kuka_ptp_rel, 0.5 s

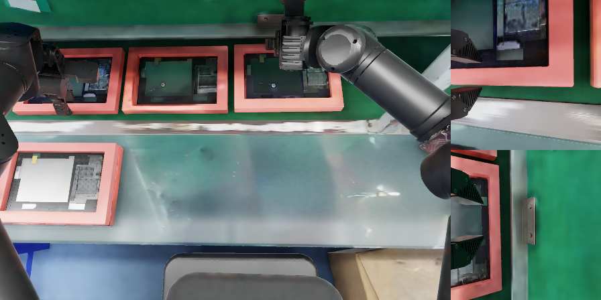R joints -77 -28 77 -71 -116 35 -56, 670 -113 133, 58 0 -82, 0 -100 0, 45. L joints 80 144 31 -44 33 0 -58, 550 501 28, 1 26 -97, -100 1 -1, 35. Camera 149 1 852, 30 5 -95, 2 -100 -4

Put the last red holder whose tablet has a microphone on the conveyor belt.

R: GRIP(44.7)
L: PTP_REL {A1 -4.62, A2 -1.26, A3 -0.95, A4 -4.16, A5 -0.73, A6 1.46, A7 -1.71}
L: GRIP(80.4)
